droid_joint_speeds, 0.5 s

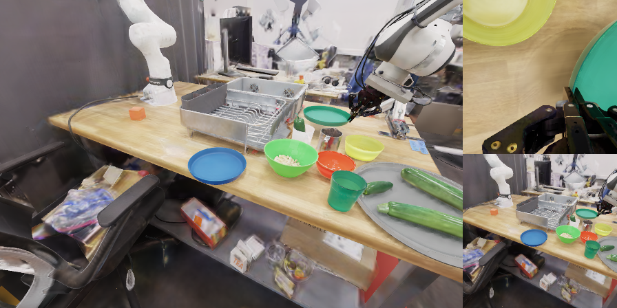R joints -30 54 8 -83 22 148 13, 714 -271 83, 31 19 -93, 79 49 36, 3. Camera 263 485 390, 75 -38 -54, -45 -89 1

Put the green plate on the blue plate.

[0.01, -0.01, 0.00, 0.00, 0.00, 0.00, 0.00, 1.00]
